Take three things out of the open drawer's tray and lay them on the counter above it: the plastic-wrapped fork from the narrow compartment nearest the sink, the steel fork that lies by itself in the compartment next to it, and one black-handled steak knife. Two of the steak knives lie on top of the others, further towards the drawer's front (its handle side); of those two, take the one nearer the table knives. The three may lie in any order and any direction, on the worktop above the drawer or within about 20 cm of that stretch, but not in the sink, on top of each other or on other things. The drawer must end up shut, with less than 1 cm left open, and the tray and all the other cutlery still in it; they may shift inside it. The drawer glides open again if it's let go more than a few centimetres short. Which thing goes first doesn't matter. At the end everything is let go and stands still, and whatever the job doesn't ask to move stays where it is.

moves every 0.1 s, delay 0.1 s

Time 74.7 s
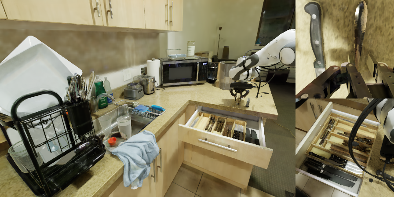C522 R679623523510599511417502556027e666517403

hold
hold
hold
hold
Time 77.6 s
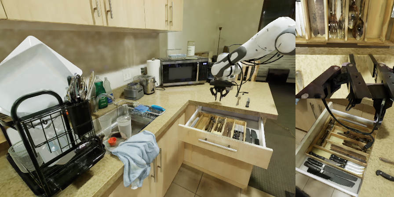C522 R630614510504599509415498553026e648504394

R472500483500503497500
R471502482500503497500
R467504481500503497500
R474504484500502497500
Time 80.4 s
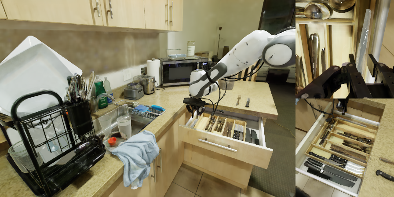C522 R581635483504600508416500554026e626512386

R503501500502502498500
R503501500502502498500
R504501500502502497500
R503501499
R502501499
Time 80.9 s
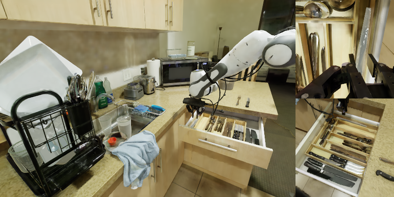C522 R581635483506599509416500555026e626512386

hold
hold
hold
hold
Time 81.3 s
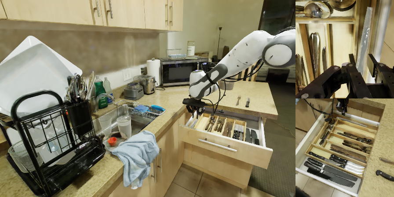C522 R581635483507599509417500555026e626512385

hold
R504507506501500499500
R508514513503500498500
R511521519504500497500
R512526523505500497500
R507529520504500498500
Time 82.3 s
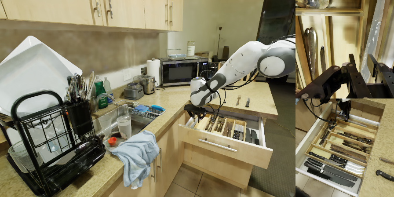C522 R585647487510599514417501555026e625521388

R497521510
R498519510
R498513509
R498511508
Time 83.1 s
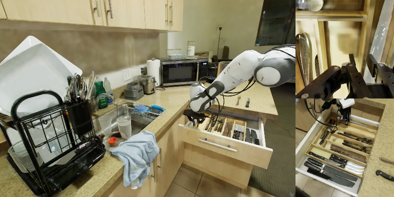C522 R585656488511598515416501555026e624528389

R506502501500500501491
R507501500500500501493
R509501497
R510500495
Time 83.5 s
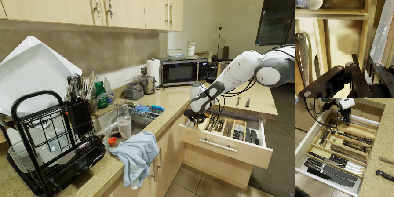C522 R586656488510598516416500555017e624529389

R512499493
R513498492
R513498492497500499500
R513498492497500499500
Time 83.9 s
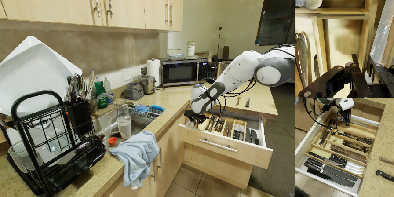C522 R586657488509598517416498555017e624528389

R512498492496500499500
R512498492496500499500
R512498492496500499500
R511498493497500499500
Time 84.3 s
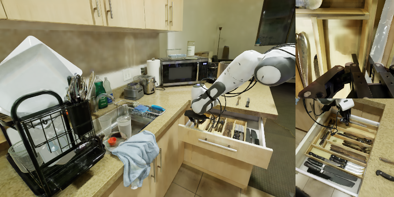C522 R586656488509598517417498555017e624527389

R509498494497500499500
R507498495
R506499496
R505499497
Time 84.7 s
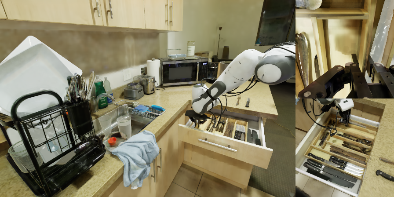C522 R588656487509598516417499556017e625526389

R505499498
R504499498
R504499498
R504499498
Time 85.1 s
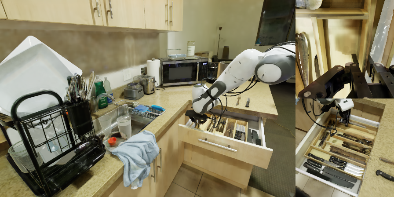C522 R588656487510598516417499555017e625526389

R504499498
R504499498
R504499498
R504499498
R504499498
R504499498
R503497499
R502496499
R502496499498500500526
R502496499498500500526
R502495500498499500524
R497495502499499500514
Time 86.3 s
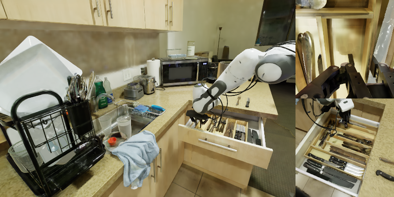C522 R590656486510598515417500556034e625525389

R493495502
R491497502
R491499502
R493501501
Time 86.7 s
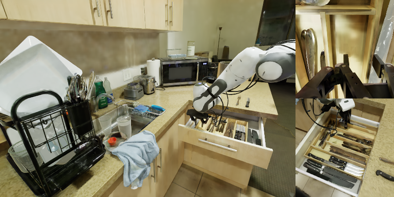C522 R590655486511598514417501555043e625524389

R495502501
R497502502
R498503502
R499503502
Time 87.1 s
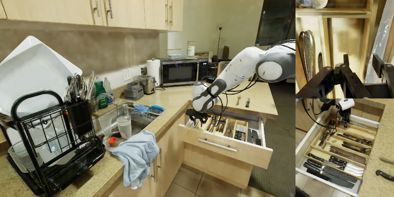C522 R589654486510598514416501555043e625524389

R500506502500501499512
R501509502499501498512
R501510502499501498510
R501509503
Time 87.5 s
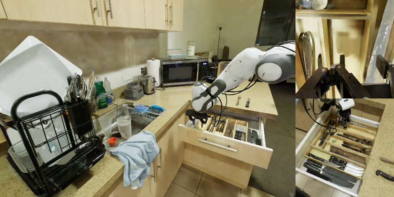C522 R588655486511599513416502555055e625526389

R501508503
R501507501
R502506501
R502505501
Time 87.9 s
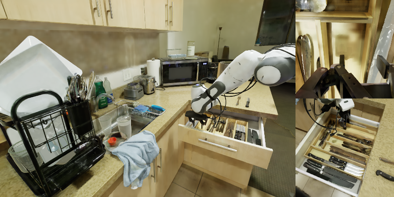C522 R588658485512599512416503554055e625528389

R501504502
R502504502
R502504502
R502503502
R502503502
R502503502
R502503502
R502503502
R501503501
R501503500
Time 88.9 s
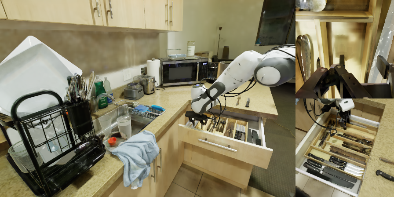C522 R588658486512599512416503555055e625528389

R501503500
R501503500
R501503500
R501503500
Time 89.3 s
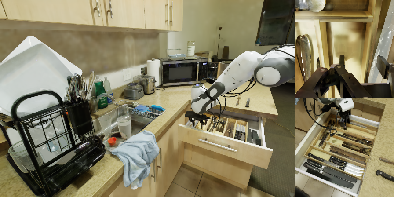C522 R589658486512598513417503555055e624528389

R501503500
R501503500
R502501501501500501485
R504499501501500501485
R505499500501500501472
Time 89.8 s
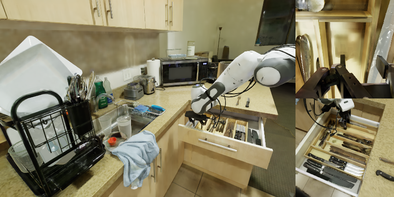C522 R588658486512598513417503556048e624528389

R506499498500500500482
R505499497499499500485
R505500495499499500493
R505498494
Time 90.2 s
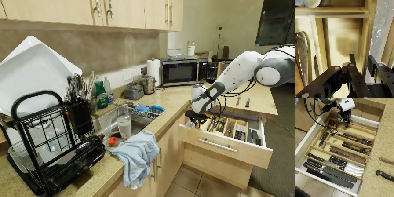C522 R588657487511598514417502556025e624528389

R505496494
R504493495499499501500
R502490496500499502500
R502490496
R502490496
R502490495
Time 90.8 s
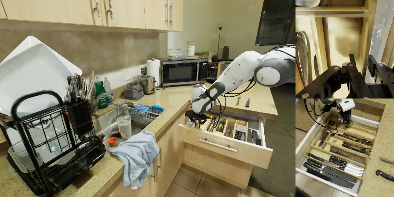C522 R588657487511598515417501556025e624528389

R502490495
R502491495
R501492495
R500495495
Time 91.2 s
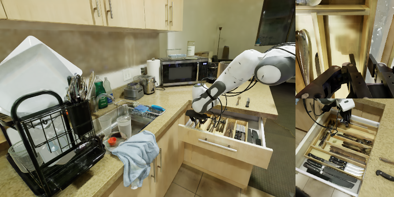C522 R589656487511598515417500556025e625527389

R499498496
R499501498
R500502500
R501503501
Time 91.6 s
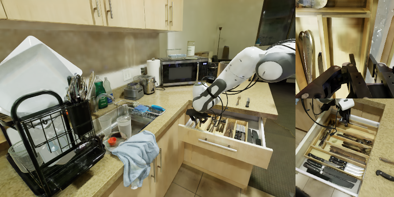C522 R589654486510598515417500555025e625524389

R501502501
R501502501
R501502501
R501502501
R501502501
R501502501
R501502501
R501502501500500499535
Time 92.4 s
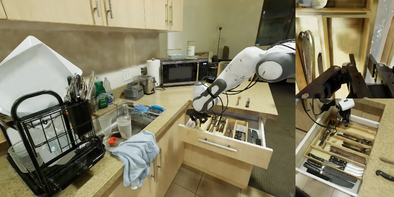C522 R589654486509599514416500555025e625524389

R501502501500500499535
R501502501500500499533
R499500501500500499523
R498499502500500500514
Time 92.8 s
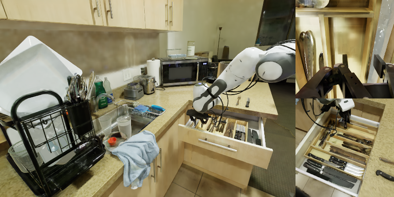C522 R590655486510599514417500555051e625524389

R497498502
R498498502
R498499501
hold
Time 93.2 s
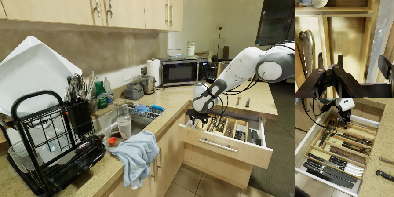C522 R589655486509599514417500555061e625524389

hold
hold
hold
hold
R500506501
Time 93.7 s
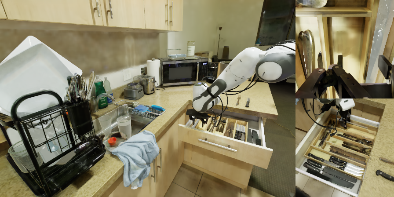C522 R589655486510599514417500555061e625525389

R500510501
R500511501
R500512502
R500511502
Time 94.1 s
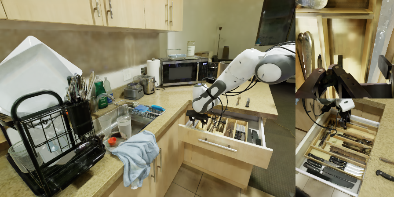C522 R589657486510599514416501555061e625526389

R501510502
R501509502
R501508502
R502508501
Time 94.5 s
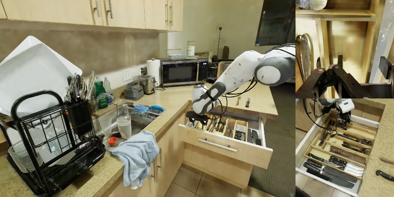C522 R589659486510599514416501555061e625528389

R502509501499501498500
R503511500498502496500
R503511500498502496500
R503511500499502497500
R502511501
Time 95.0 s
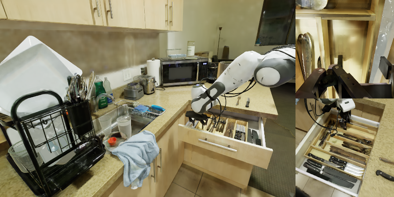C522 R589658486513599511416505555061e625529389

R502512501
R502512501
R502512501
R502512501
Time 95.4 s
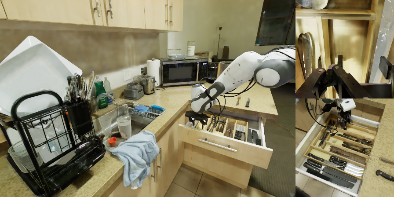C522 R589658486513599510416506555061e625530390

R502512501
R502512501
R502512501
R502512501
R502512501
R502512501
R503507500503501501500
R504503500504501502500
R504503500504501502500
R504503500504501502500
R503502499503501502490
R503500498503501502490
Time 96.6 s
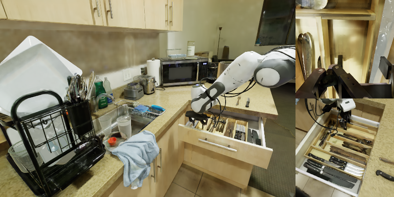C522 R589658486513599511416505555060e625529390

R503500497503501501482
R505500495502501501490
R505499494501501501481
R507500492501501500490
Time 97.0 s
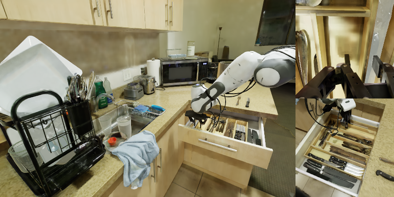C522 R588658487511598513416503554039e625529390

R507500492501501500491
R507501492
R507498492
R507496492
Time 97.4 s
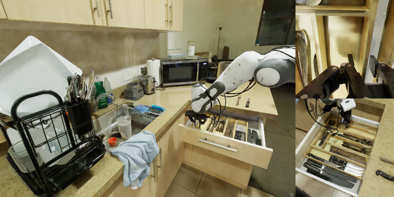C522 R588657488511598513416502554030e625529389

R505493493501501501500
R503491494
R503491495
R502492495
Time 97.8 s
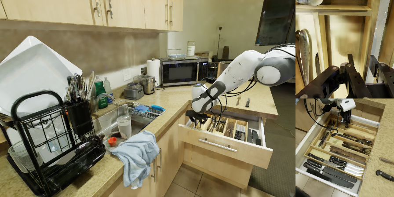C522 R589657487511598514416502555030e625528389

R502494494
R503496494
R503497494
R503497494
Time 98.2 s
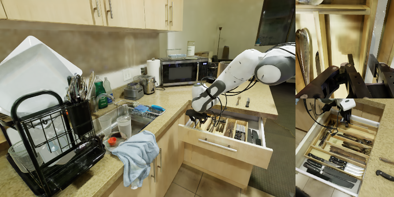C522 R589656487511598514416501555030e625527389

R502497494
R501497496
R501498497
hold
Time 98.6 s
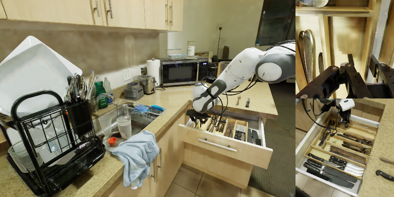C522 R589655486510598514416501555030e625525389

hold
hold
R501501500500501500535
R501501500500501500535
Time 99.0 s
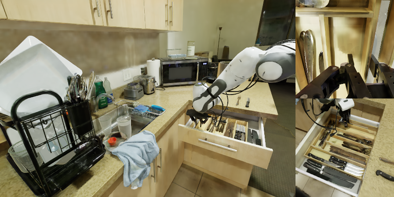C522 R589655486510598515416501555031e625524388

R500501500500501500533
R499500502500500501523
R499500502500500501514
R499500502
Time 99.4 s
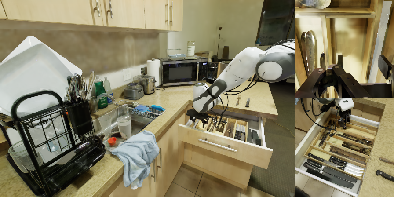C522 R590655485510598514417501555063e625524388

R499500502
R499500502
R499500502
R499500502
hold
R498501501
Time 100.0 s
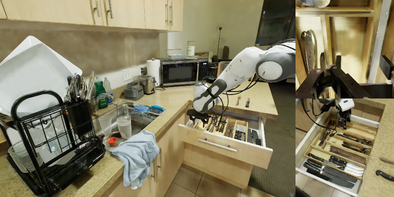C522 R590655486510598514417501556065e625524389

R498501500
R498506501
R499510502
R500513502
